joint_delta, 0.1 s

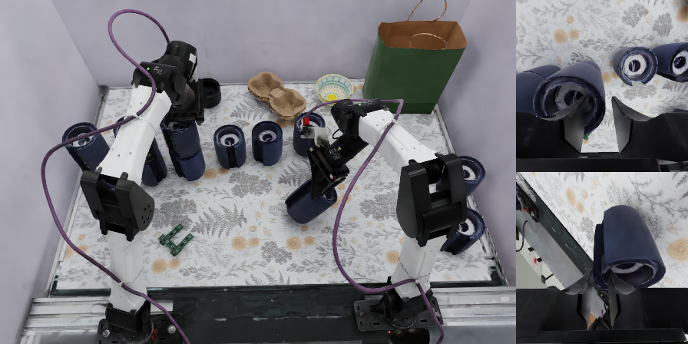R joints 13 106 86 -71 -40 -18, 276 -138 134, -15 62 -77, 45 -65 -61, 18. L joints -19 123 134 -71 -7 -15, 461 163 220, 51 -4 -86, -4 -100 2, 35. Camera -178 11 952, 54 -1 -84, -6 -100 -3

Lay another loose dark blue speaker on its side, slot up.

R525437451622371622482 L500500500500500500501
